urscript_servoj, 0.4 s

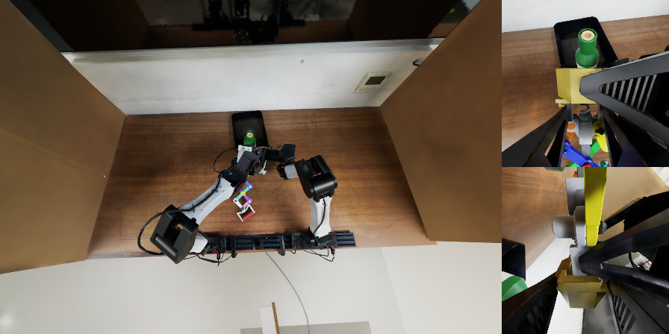R joints 18 128 56 80 -61 -113, 405 33 155, 19 98 7, -53 4 85, 61. L joints -37 90 56 -14 -20 -20, 364 48 142, 69 -9 -72, -14 -99 -1, 46. Camera 28 26 910, 37 0 -93, -4 -100 -1
servoj([0.3094, 2.2288, 0.9713, 1.4022, -1.0666, -1.9756]) # right
rq_move(94) # right
servoj([-0.6402, 1.5755, 0.9747, -0.2469, -0.3538, -0.3575]) # left
rq_move(134) # left

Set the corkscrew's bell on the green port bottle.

servoj([0.3025, 2.2292, 0.9697, 1.4039, -1.0651, -1.9763]) # right
rq_move(203) # right
servoj([-0.6422, 1.5788, 0.9742, -0.2446, -0.3521, -0.3608]) # left
rq_move(255) # left
